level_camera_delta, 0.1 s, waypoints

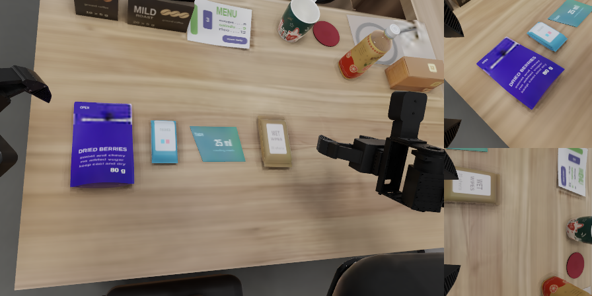R 431 578 263, -6 82 57, 100 0 10, 94. L -159 560 226, 33 91 25, -65 41 -64, 94. Camera 724, 27 90 34, 96 -29 0

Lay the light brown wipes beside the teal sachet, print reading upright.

done
